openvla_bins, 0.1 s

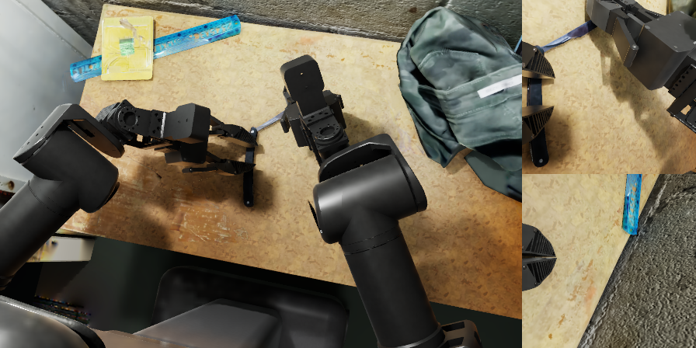R 60 -151 864, -20 -55 81, 91 -40 -5, 0. L -23 -33 856, 79 18 59, -11 98 -14, 30. Camera 855, -13 -16 -98

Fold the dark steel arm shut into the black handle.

130 130 129 128 128 126 0 128 128 128 128 128 128 82
